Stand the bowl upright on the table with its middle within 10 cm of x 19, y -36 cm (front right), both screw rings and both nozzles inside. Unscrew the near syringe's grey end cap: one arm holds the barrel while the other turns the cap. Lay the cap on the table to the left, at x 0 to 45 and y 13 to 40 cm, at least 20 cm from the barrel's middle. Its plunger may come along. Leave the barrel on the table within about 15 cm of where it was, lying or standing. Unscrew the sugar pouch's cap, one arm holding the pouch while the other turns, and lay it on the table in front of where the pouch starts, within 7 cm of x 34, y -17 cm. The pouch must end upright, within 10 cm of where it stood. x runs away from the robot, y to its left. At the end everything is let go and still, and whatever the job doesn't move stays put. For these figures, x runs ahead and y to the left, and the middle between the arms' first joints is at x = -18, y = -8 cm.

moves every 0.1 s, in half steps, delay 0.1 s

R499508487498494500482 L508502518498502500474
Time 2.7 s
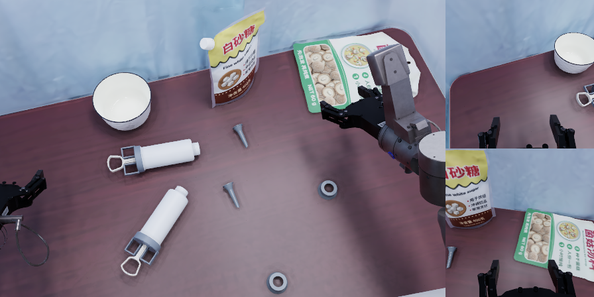C565 R551678360468557575591498541071e599673242 L411680324497558581600505500071e445671202

R498516473497490497482 L518506539498504500474
R501522461495486495488 L522506555498504500484
R498524456495484497500 L525508559498506500500
R502526455495484497500 L529506562497506497500
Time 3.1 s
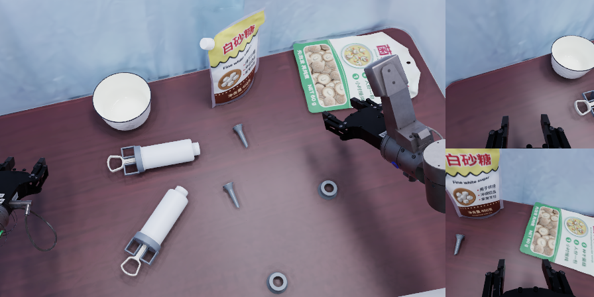C565 R550681355462560571588498548053e604671239 L414681331500560580600504497046e444671208

R503526453493484496500 L529506562497506497500
R503526453493482494500 L528504564498506500500
R500526455495482495500 L528506564498506500500
R500528455495484495500 L528506564497506497500
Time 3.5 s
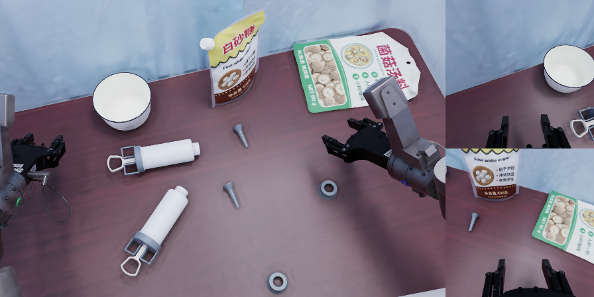C565 R549686346456563563581498559053e613667235 L420683343504561579600503493046e442670219

R501528453493484496500 L528506564497506497500
R499526452493482496500e546468488 L527506562
R502524457495484495500e545468492 L527506560498506500500
R503516472497490495500 L519502539
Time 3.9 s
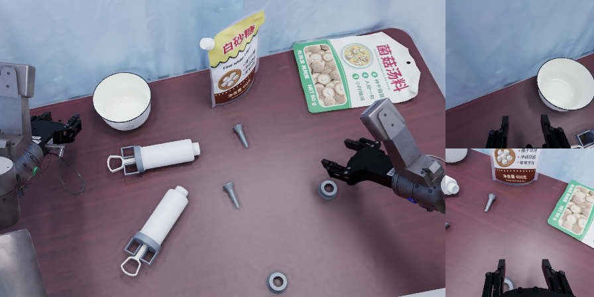C565 R549691337450567555574499568053e620662231 L425685355507563577599501489046e442669230

R500514473497492497500 L513500534
R498512473496490499500 L515504534498502500500
R500514473496490499500 L518504535
R500510482497492497500 L512500527498504500500
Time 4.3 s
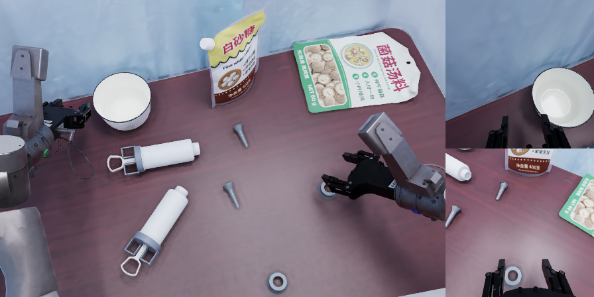C565 R549694332448569550569499573053e625658230 L428686362509564576599501487046e443667236

R501510486497494497500 L509500523
R499508487 L506498520e511496521
R499508487498496500500 L507500516e514498518
R499508487 L510500517
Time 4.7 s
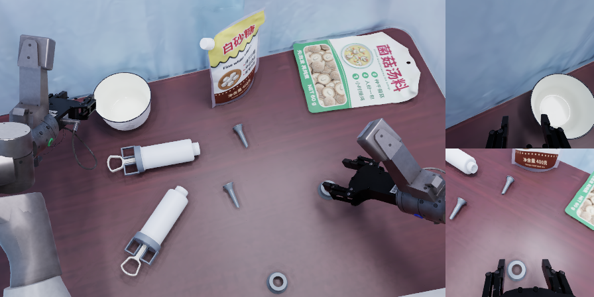C565 R549696329447570547566500575053e627656230 L430686366511565575599500486046e444666241

R499506487498496500500 L507500516
R499506487 L507498516500502500500
R500504492498496500500 L507498514
R499502496e509494504 L504498507
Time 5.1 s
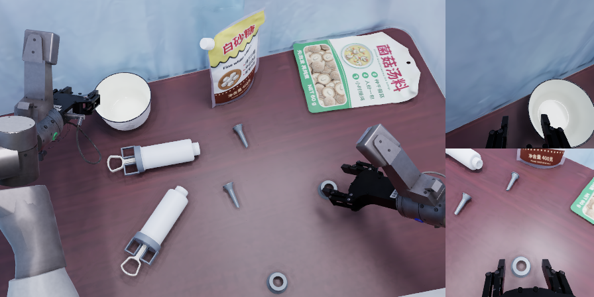C565 R548697327446571545564501577053e628655229 L431686369511565575599500485046e445665243

L503500503
L500498502
hold
hold
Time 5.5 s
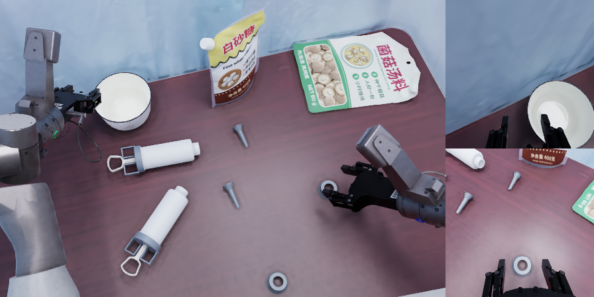C565 R548697327445571544563501577053e629655230 L431686369511565575599500485046e445665244

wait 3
R498516501 L504516509
R495530503 L508532516
R495540505 L512544517
R495542505 L510544519
R495540505 L510542519
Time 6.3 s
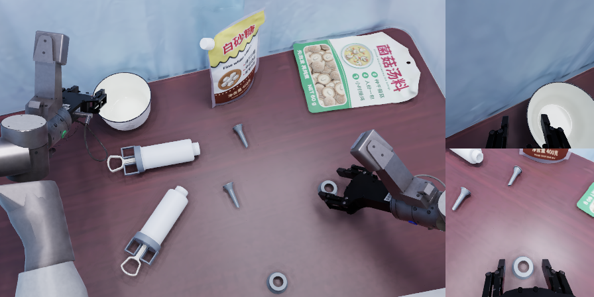C565 R547703327445571544563500577053e628656230 L432692372511564576599501485046e447665245

R493540504500500498500 L510540519
R495522503500500498460 L508524510498500500460
R498508500500500500460 L503508503498500500460
R500500502500500500460 L500498500500500500467
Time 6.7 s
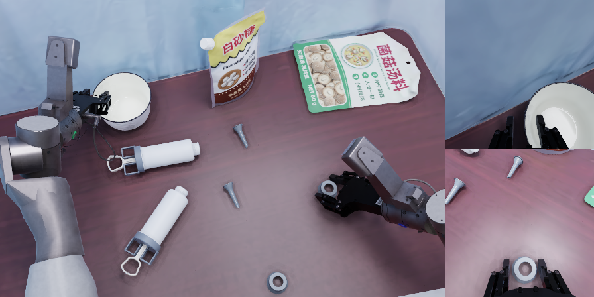C565 R546709328446571544563500578036e627657231 L434698375511565575599500485023e449665247

R500500500500500500471 L500502500500500500487
R500500500500500500471 L500502498500500500492
R500500500500500500471 L500502498500500500492
L499502498498500500492
R500490500 L506474491502502492492
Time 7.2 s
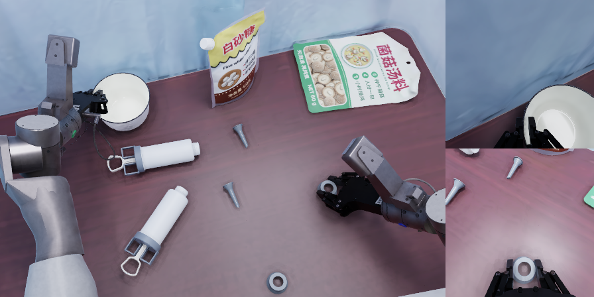C565 R546709328446571544563500578031e627657231 L434698375511565575599500485009e449665247

R500482500 L516446483506504485492
R500474502 L514430483510504484493
R501470502 L525432481510504484494
R501464502 L536436480509506486494
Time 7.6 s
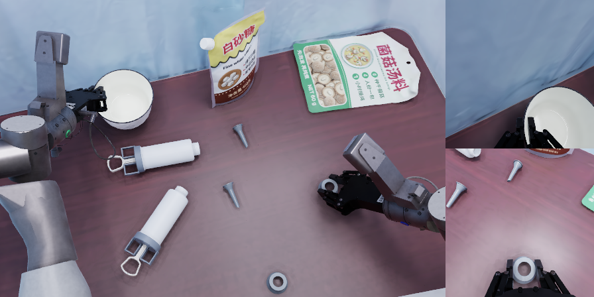C565 R546706328446572544563500577031e627657231 L438689372519561577598491482007e448666245

R501466502 L538446480507506487494
R506464508502502500490 L544458479506506491494
R512460511503504503490 L555466476506508491494
R517458516505506503490 L570476473504510493494
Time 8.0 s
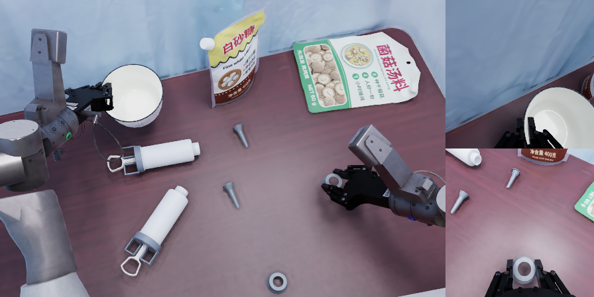C565 R547699329446571545564500577031e627656232 L445680368527556578596485478007e449667241

R521466515503508503490 L570486473501510496494
R519474515503508503490 L573492476502512499494
R519480515503506503490 L571496476502512500494
R519484515503506503490 L572498474500510500494
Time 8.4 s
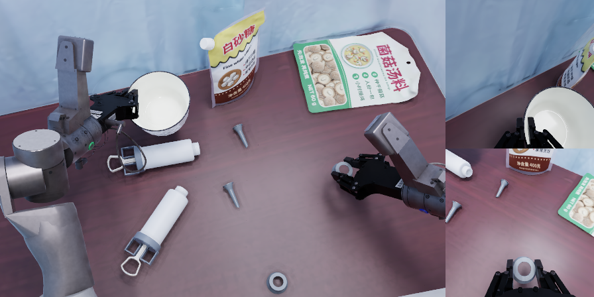C565 R552693332447569550568499573031e627656230 L460678362534555576594483470007e453670237

R519486517503508503490 L573496476500510500494
R519490515503508503490 L573494478502510499494e506506483
R521490517505508503490 L572496480502510499494e504506482
R523492518505508503490 L571500480500512500494
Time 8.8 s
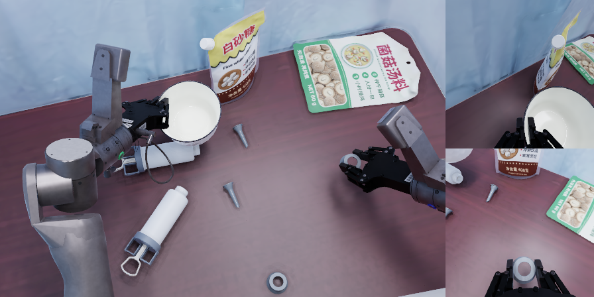C565 R555691335448566554571499570031e626656229 L473678358539555574592483465007e456672234

R525494516503508503490 L574498480500512500494
R525494516501508502490 L576494483502512500494
R525494518503510503490 L575496485502512500494
R523494518503510503490 L575496487500512498494
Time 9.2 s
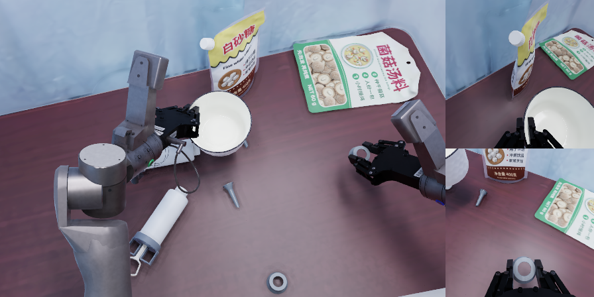C565 R560689339450563559575498566031e625657227 L488679354544555571589484457007e459673232

R523494516503508503490 L575496487500510498494
R525492518503508503490 L575496489500510500494
R525494518503508503490 L576496489500512498494e504498507
R523494518503508503490 L576494491502512499494e500498510
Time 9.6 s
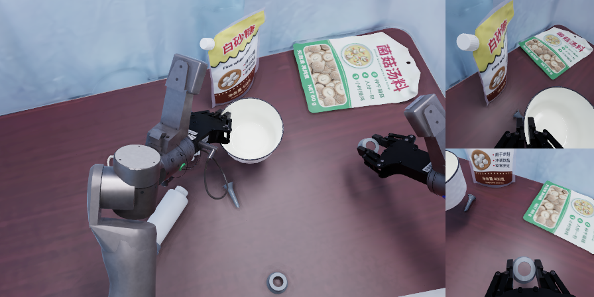C565 R563688342452561562578498562031e624657225 L501679352549555567586482452007e463673232

R523494518503508503490 L574496493502512500494
R525492518503508503490 L576496493502512500494
R524490520503510503490 L577492495502512499494
R524490520503510503490 L575494497502512499494
